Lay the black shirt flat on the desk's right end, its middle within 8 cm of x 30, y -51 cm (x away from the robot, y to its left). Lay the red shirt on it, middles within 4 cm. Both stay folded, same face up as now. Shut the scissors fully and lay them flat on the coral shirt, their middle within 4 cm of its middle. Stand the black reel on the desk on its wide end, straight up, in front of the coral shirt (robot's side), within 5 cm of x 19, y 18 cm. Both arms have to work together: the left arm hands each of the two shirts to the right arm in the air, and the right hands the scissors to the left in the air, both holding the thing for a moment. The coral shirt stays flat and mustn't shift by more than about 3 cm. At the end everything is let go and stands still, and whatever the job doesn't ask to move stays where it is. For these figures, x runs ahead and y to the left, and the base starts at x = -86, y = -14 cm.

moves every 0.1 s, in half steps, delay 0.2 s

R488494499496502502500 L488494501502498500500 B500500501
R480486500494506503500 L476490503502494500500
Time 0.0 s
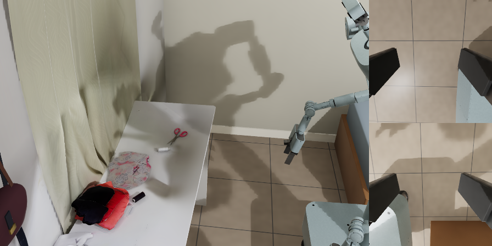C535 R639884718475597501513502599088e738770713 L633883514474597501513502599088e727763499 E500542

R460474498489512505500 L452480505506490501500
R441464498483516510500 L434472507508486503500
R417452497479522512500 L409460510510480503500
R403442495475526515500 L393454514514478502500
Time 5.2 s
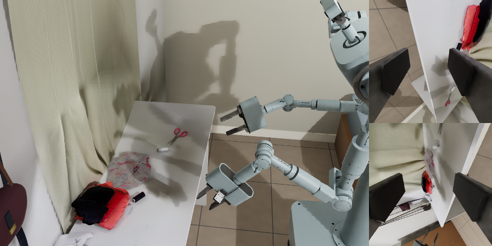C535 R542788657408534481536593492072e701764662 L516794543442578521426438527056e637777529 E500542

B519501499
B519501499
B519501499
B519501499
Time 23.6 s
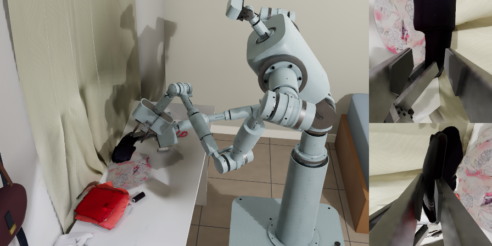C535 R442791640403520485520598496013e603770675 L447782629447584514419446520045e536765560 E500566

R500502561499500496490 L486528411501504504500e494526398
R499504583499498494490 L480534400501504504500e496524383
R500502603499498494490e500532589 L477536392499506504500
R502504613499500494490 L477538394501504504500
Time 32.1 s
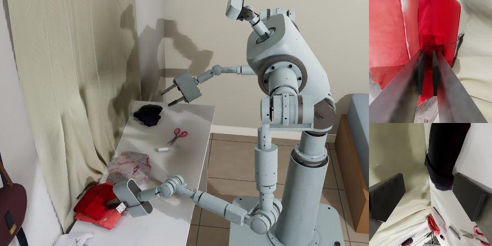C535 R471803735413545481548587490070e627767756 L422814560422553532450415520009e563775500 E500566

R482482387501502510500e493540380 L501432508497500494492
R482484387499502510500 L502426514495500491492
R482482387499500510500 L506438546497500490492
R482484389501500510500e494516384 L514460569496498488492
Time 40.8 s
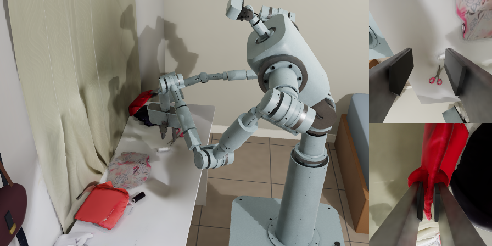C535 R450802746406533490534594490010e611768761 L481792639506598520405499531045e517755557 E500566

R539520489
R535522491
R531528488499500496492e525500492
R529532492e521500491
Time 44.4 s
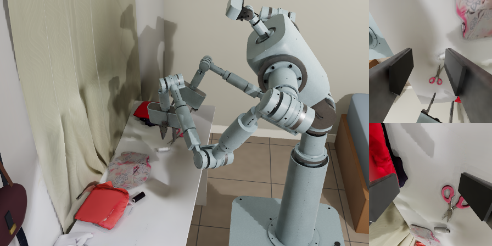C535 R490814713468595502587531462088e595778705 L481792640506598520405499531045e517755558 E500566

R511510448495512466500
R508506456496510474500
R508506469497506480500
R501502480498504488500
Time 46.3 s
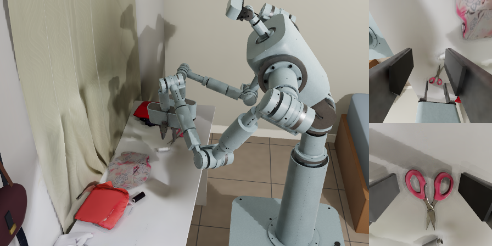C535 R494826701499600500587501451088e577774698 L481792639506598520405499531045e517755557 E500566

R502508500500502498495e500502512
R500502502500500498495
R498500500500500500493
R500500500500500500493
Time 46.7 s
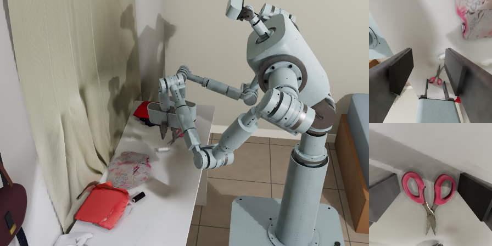C535 R494828701500600500587500450083e577774700 L481792639506598520405499531045e517755557 E500566

R500500500500500500493
R500500498500500500493
R500500498500500500493
R500500500500500500493
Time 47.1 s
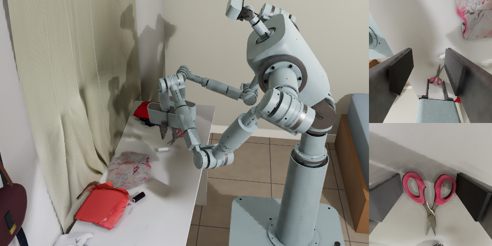C535 R494828701500600500587500450075e577774700 L481792639506598520405499531045e517755557 E500566

R500500500500500500493
R500500500500500500493
R500500500500500500493
R500500500500500500493
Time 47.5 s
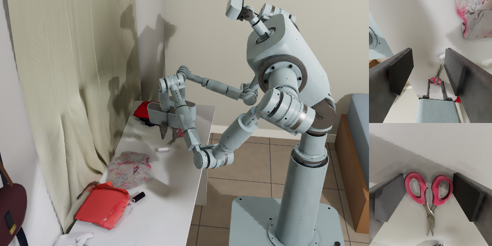C535 R494828701500600500587500450064e577774700 L481792639506598520405499531045e517755557 E500566

R500500500500500500493
R500500500500500500495
R500500500500500500495
R500500500500500500506
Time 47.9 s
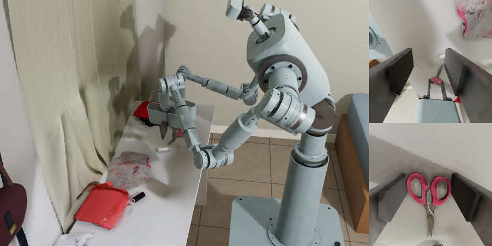C535 R494828701500600500587500450062e577774700 L481792639506598520405499531045e517755557 E500566

hold
hold
hold
R500488500
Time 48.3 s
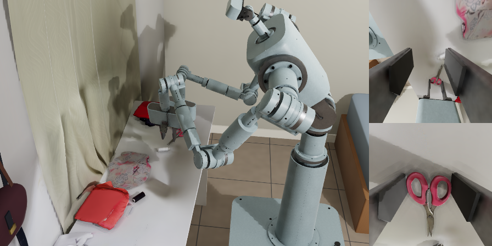C535 R494827701500600500587500450062e577774700 L481792639506598520405499531045e517755557 E500566

R500474500
R497456494
R497442490498498502500
R491452465493494505500
R488466441489492506500
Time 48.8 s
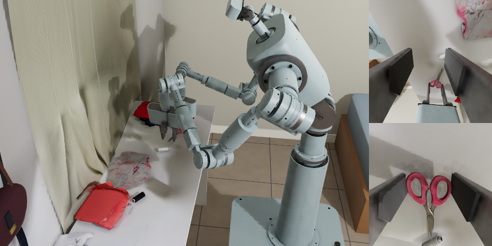C535 R494820701500600500587499450062e575773698 L481792639506598520405499531045e517755557 E500566

R486474417487490506500
R484478403483488508500
R484480397481488509500
R484480397483488508500e499494478
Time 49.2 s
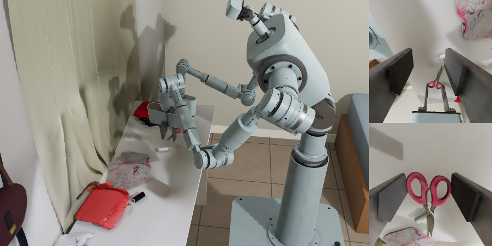C535 R491813685496599489590499457062e574772694 L481792639506598520405499531045e517755557 E500566

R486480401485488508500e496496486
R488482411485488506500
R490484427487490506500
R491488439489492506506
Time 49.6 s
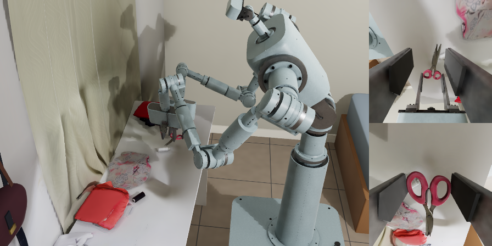C535 R488809662491597475594500465060e574770688 L481792639506598520405499531045e517755557 E500566

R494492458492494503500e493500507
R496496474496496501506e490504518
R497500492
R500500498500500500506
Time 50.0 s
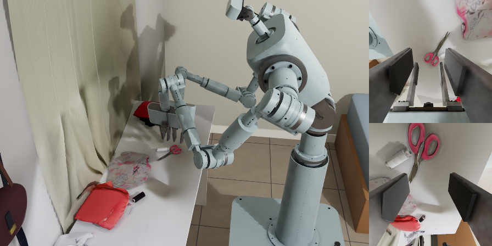C535 R487807654490595470595500469056e573770686 L481792639506598520405499531045e517755557 E500566

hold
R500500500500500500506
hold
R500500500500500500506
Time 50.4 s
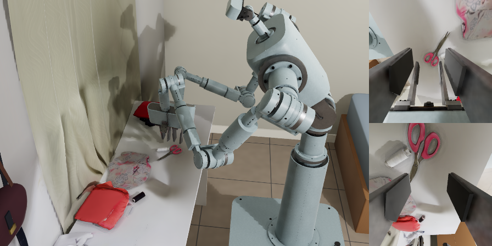C535 R487807654490595470595500470052e573770687 L481792639506598520405499531045e517755557 E500566

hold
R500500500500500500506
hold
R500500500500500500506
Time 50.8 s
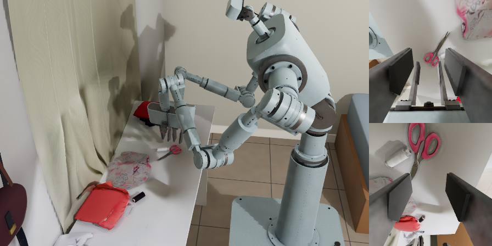C535 R487807654490595470595500470048e573770687 L481792639506598520405499531045e517755557 E500566

hold
R500500500500500500506
hold
R500500498500500500506
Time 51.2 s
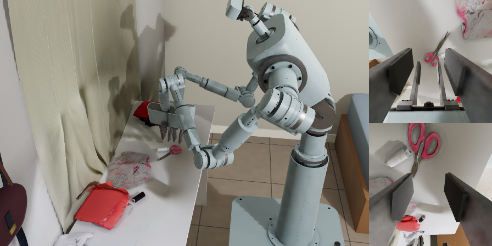C535 R487807654490595470595500470043e573770687 L481792639506598520405499531045e517755557 E500566

hold
R500500500500500500506
hold
R500500500500500500506
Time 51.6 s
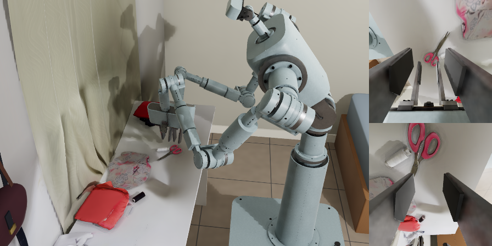C535 R487807654490595470595500469039e573770687 L481792639506598520405499531045e517755557 E500566

hold
R500500500500500500506
hold
R500500500500500500506
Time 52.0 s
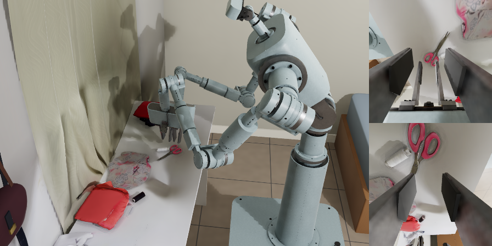C535 R487807654490595470595500469035e573770687 L481792639506598520405499531045e517755557 E500566

hold
R500500500500500500506
hold
R500500500500500500506
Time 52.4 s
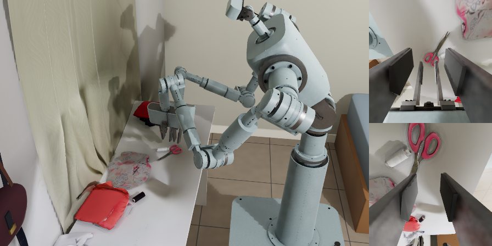C535 R487807654490595470595500469031e573770687 L481792639506598520405499531045e517755557 E500566

hold
R500500500500500500506
hold
R500500500500500500506
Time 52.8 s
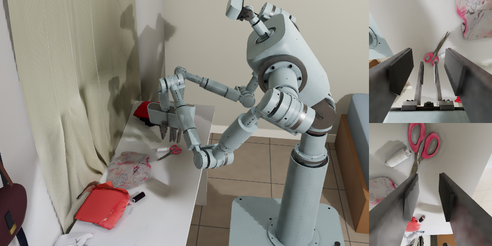C535 R487807654490595470595500469027e573770687 L481792639506598520405499531045e517755557 E500566

hold
R500500500500500500506
hold
R500500500500500500506
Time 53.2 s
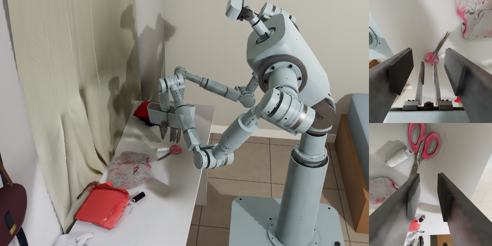C535 R487807654490595470595500469023e573770687 L481792639506598520405499531045e517755557 E500566

hold
R500500500500500500506
hold
R500500500500500500506
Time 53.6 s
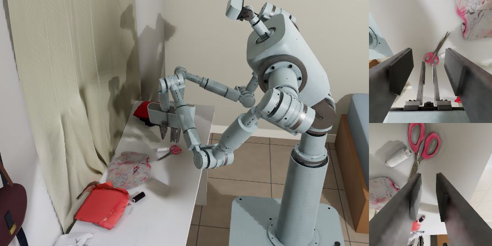C535 R487807654490595470595500469019e573770687 L481792639506598520405499531045e517755557 E500566

hold
R500500500500500500506
hold
R500500500500500500506
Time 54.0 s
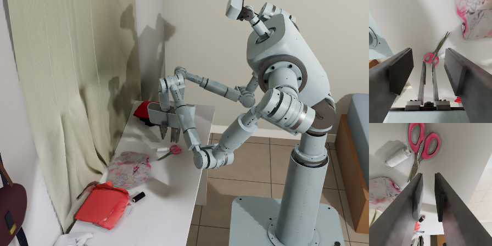C535 R487807654490595470595500469014e573770687 L481792639506598520405499531045e517755557 E500566

hold
R500500500500500500506
hold
R500500500500500500506
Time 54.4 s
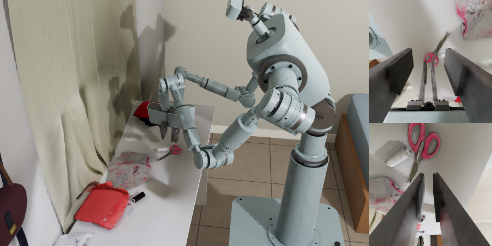C535 R487807654490595470595500469010e573770687 L481792639506598520405499531045e517755557 E500566

hold
R500500500500500500506
hold
R500500498500500500506
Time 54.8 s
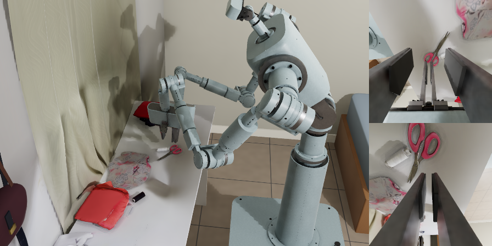C535 R487807654490595470595500469006e573770687 L481792639506598520405499531045e517755557 E500566

hold
R500500500500500500506
hold
R500500500500500500506
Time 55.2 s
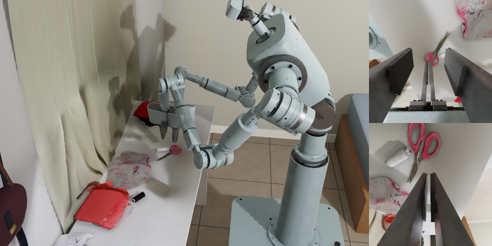C535 R487807654490595470595500469002e573770687 L481792639506598520405499531045e517755557 E500566

hold
hold
hold
R501504504504506497540
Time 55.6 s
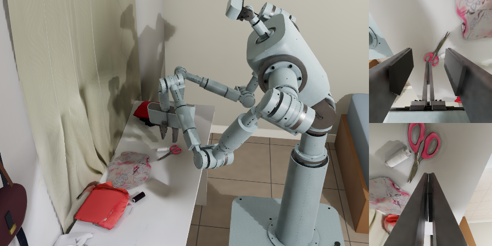C535 R487807654490595470595500469000e573770687 L481792639506598520405499531045e517755557 E500566

R501510510508512497540
R502518518513522492540
R505522523517530490540e493500505
R506526525520536487537e489498506
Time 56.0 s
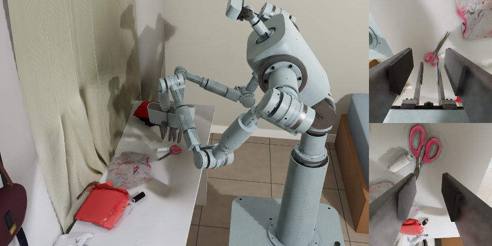C535 R487809657491597477592499460051e572770687 L481792639506598520405499531045e517755557 E500566

R504530532524540486518
R504524528520532487500
R505518520515526490500
R502514514511518494500
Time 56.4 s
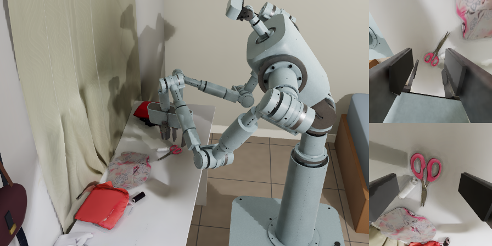C535 R488816663497600495576499435088e570769686 L481792639506598520405499531045e517755557 E500566

R501510508507512495500e487500510
R501504504504506497500e490502514
hold
hold
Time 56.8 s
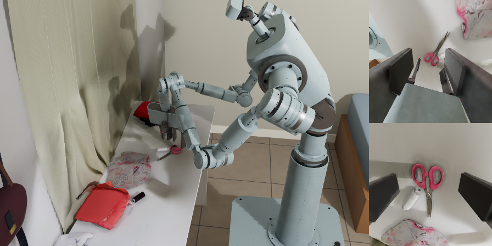C535 R488817664500600500570500429088e568768685 L481792639506598520405499531045e517755557 E500566

hold
R500502500
R500504500
R500504502
R500504502
R500506500
R500506500e496504515
R500506500e496504517
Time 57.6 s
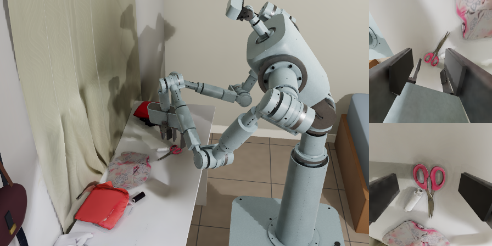C535 R488818665499600500570501429088e568768687 L481792639506598520405499531045e517755557 E500566

R500506502
R500506502
R500504502
R500504502
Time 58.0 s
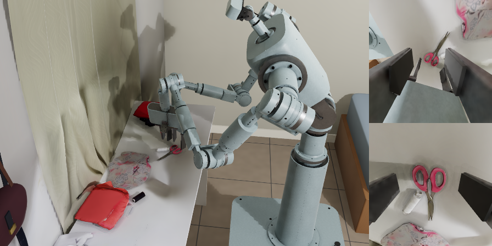C535 R488819665499600500571501429088e568769688 L481792639506598520405499531045e517755557 E500566

R500506500
R500506500
R500504500
R500504500
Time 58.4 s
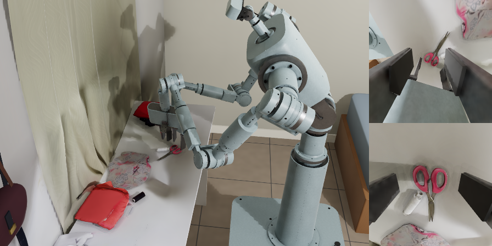C535 R488820665499600500571501429088e568769689 L481792639506598520405499531045e517755557 E500566

R500506500
R500506502
R502506502
R502506500
